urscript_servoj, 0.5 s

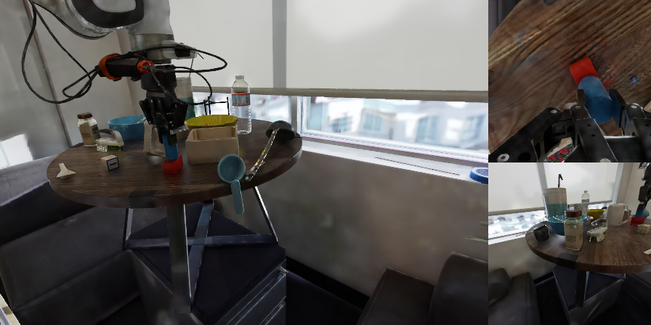R joints -8 -17 -7 -135 -2 118 -14, 437 -121 81, 0 0 -100, -2 100 0, 30. Camera 70 -610 241, 75 55 -37, 58 -81 -5
servoj([-0.1312, -0.2992, -0.1304, -2.3475, -0.0408, 2.0572, -0.2427])
rq_move(169)

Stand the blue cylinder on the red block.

servoj([-0.1363, -0.3010, -0.1257, -2.3502, -0.0415, 2.0586, -0.2425])
rq_move(99)
